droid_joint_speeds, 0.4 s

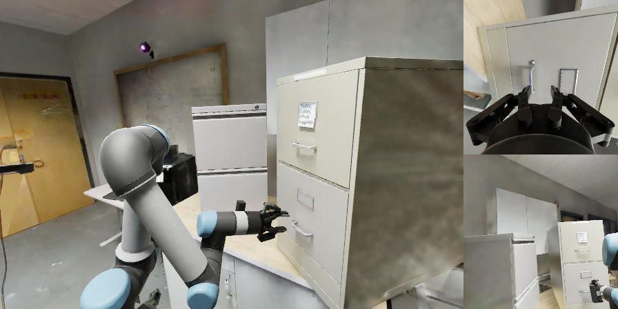R joints -240 -77 141 -231 -69 -95, 453 -331 269, 77 -60 -22, 18 -14 98, 47. Camera -184 -544 678, 81 53 -23, 54 -84 -5

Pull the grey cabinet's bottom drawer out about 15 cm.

[0.63, 0.54, -0.65, -0.77, 0.46, 0.63, 0.45]
